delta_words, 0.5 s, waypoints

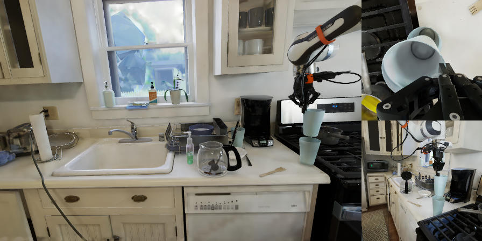R 595 177 847, 12 99 -2, -97 12 21, 3. Camera 453, -1 23 97, 100 4 0

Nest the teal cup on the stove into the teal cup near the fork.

R down 74 tipaway 0 close 3
